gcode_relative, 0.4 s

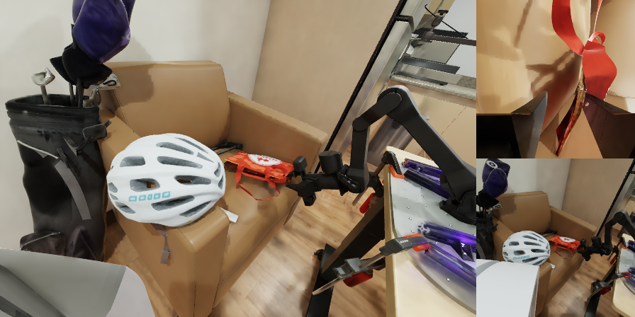R 408 -1 -136, 82 5 -57, 57 4 82, 38. Camera 249 591 343, 47 -66 -58, -74 -65 14

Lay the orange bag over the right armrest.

G91 G1 X20.3 Y-0.8 Z84.7 A-0.1 B-1.1 C-0.6 S0.0
